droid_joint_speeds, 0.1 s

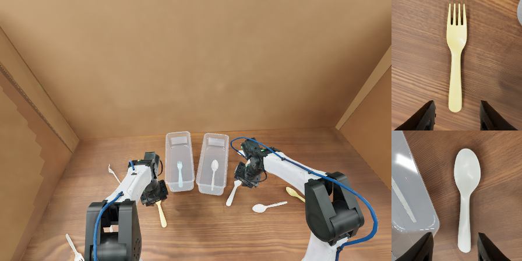R joints 17 106 76 -45 -11 48, 370 -109 88, 17 25 -95, -48 -82 -31, 37. L joints -2 97 67 -59 -1 -21, 297 247 90, 1 1 -100, 36 -93 0, 37. Camera -53 73 843, 71 0 -71, -3 -100 -4

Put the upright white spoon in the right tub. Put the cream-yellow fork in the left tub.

[0.00, -0.02, -0.03, 0.02, 0.00, 0.01, 0.61, -0.02, 0.01, 0.02, -0.02, -0.04, 0.00, 0.60]
